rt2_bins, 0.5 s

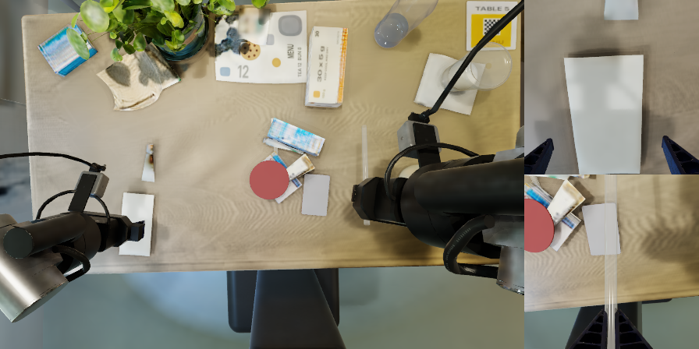R 257 -134 230, -7 14 -99, -21 -97 -12, 8. L 213 345 78, 3 -1 -100, -14 -99 1, 83. Camera 333 25 699, -5 2 -100, -3 -100 -2

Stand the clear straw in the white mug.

0 117 67 168 133 194 127 252 128 128 128 128 128 128 48
